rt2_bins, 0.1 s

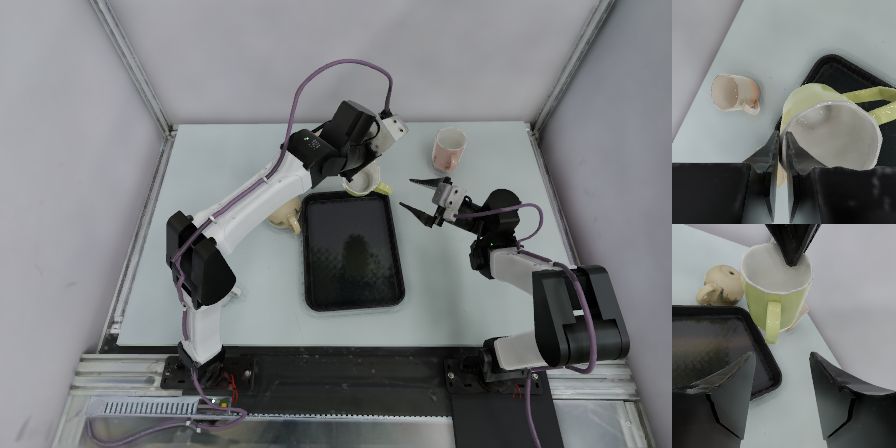R 340 -131 221, 45 89 5, 75 -40 52, 51. L 403 -8 260, 67 -34 -66, -70 -57 -42, 5. Camera -178 4 947, 52 3 -86, 2 -100 -2

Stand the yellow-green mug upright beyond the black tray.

0 128 128 128 129 128 128 107 128 128 128 128 128 128 255
